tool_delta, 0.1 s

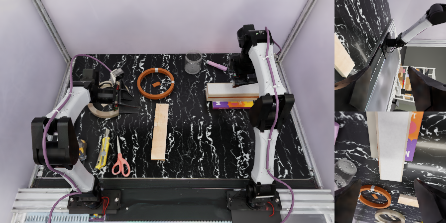R 274 768 642, 16 97 20, 4 20 -98, 86. L -129 737 472, 97 24 7, 25 -95 -18, 62. Camera 949, -1 85 52, 100 2 0

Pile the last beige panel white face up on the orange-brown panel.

R502498483505500502501 L500500500500500500501
